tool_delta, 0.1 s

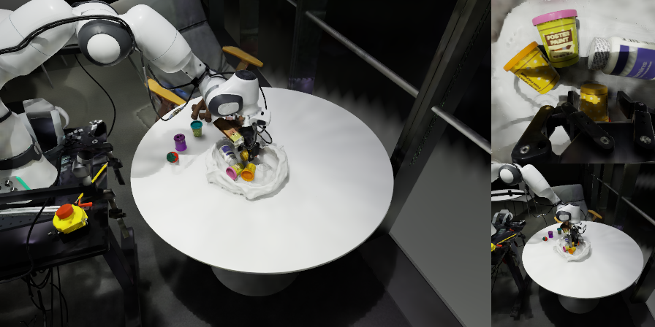R -2 873 938, -1 100 0, -58 -1 81, 62. Camera 901, 0 70 71, 100 0 0

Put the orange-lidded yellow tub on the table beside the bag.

R498498502501500500499
